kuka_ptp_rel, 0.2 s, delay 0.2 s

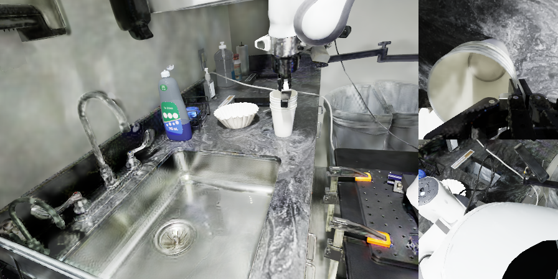R joints -17 -15 -13 -158 -27 149 -19, 355 -220 135, 4 -22 -97, -17 96 -23, 5. Camera 280 523 412, 38 -80 -46, -92 -36 -14

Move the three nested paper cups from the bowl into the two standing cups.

PTP_REL {A1 0.00, A2 0.00, A3 -0.06, A4 0.00, A5 -0.01, A6 0.09, A7 0.00}
GRIP(30.2)
